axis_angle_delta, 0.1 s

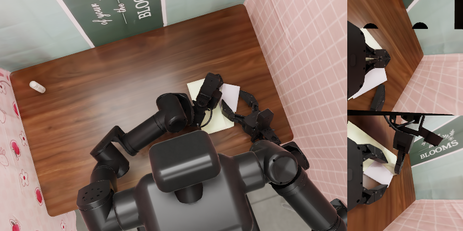R 258 -280 22, 88 24 -41, 16 -96 -22, 82. L 344 -254 20, 52 -50 -69, -68 -73 1, 0. Camera 71 20 1353, 14 -5 -99, -31 -95 0

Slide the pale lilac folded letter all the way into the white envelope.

right position: 0.4 1.7 0.0; rotation: 0.78 0.34 0.53 0.4; gripper: 8.1
left position: 0.0 0.2 -0.2; rotation: 0.99 0.07 0.11 0.5
